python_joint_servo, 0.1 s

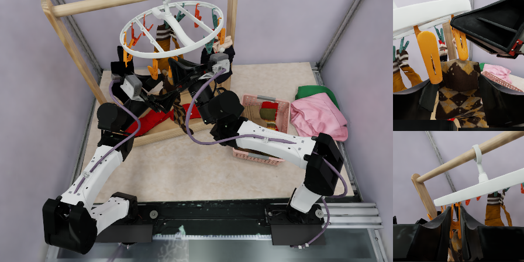R joints 59 96 79 50 25 9, 331 94 474, 77 42 48, 62 -69 -38, 16. L joints -14 61 43 41 34 -11, 319 124 392, 61 -73 32, -76 -65 -4, 72. Camera -158 16 955, 48 4 -88, 0 -100 -4
right.servo_j([1.026, 1.674, 1.385, 0.871, 0.441, 0.154])
right.gripper.move(0.016)
left.servo_j([-0.249, 1.057, 0.749, 0.723, 0.602, -0.196])
left.gripper.move(0.072)

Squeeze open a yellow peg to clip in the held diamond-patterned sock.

right.servo_j([1.026, 1.677, 1.386, 0.872, 0.437, 0.155])
right.gripper.move(0.000)
left.servo_j([-0.249, 1.057, 0.749, 0.724, 0.602, -0.196])
left.gripper.move(0.062)
